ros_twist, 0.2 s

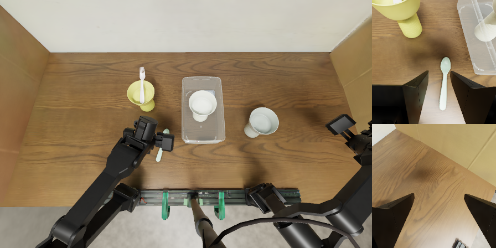R 189 -518 245, 35 -50 -79, -82 -58 1, 84. L 243 159 121, 51 -9 -86, -16 -99 1, 35. Camera 62 31 788, 32 -1 -95, 0 -100 0

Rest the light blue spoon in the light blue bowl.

right_twist: {linear: {x: 0.000, y: 0.000, z: 0.000}, angular: {x: 0.00, y: 0.00, z: 0.00}}
right_gripper: {position: 0.086}
left_twist: {linear: {x: -0.143, y: -0.053, z: -0.170}, angular: {x: 0.05, y: 0.05, z: -0.33}}
left_gripper: {position: 0.035}
